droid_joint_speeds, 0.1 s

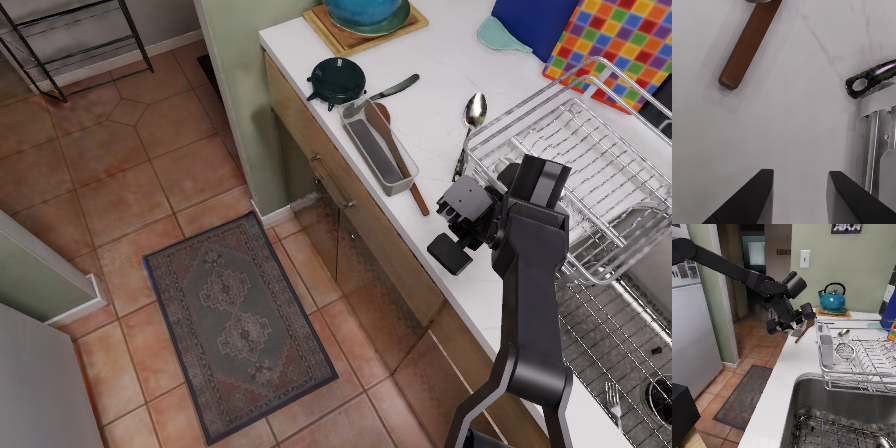R joints -52 113 87 -25 -18 -64, 373 357 367, 27 61 -74, 87 16 46, 17. Camera -9 150 982, 25 42 -87, 87 -50 1

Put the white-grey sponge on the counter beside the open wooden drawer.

[-0.39, 0.28, 0.75, -0.19, -0.20, 0.34, 0.80]
